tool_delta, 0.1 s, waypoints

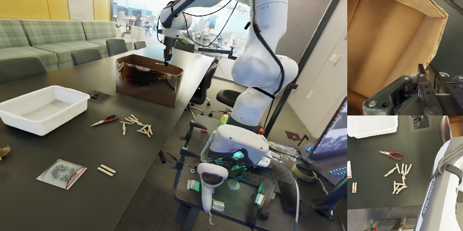R -3 286 1146, -1 100 0, 27 0 -96, 9. Camera 599, 8 51 86, 99 -16 0

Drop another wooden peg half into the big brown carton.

R524455503500501513491
